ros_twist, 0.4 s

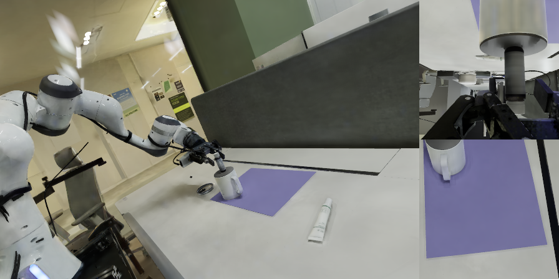R 592 54 155, 0 -87 -50, 100 0 0, 50. Camera 180 -693 407, 48 86 -19, 77 -51 -39

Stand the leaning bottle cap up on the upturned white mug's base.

twist: {linear: {x: -0.001, y: 0.109, z: 0.062}, angular: {x: 0.00, y: 0.00, z: 0.00}}
gripper: {position: 0.050}
